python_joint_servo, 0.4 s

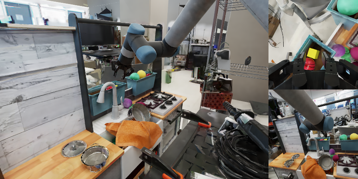R joints -201 -44 91 -168 -84 36, 794 -133 331, 52 -9 -85, -72 -59 -38, 36. Camera 181 459 550, 61 -72 -34, -76 -65 0
arm.servo_j([-3.507, -0.770, 1.580, -2.929, -1.471, 0.628])
arm.gripper.move(0.036)

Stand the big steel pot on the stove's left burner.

arm.servo_j([-3.530, -0.785, 1.605, -2.911, -1.424, 0.606])
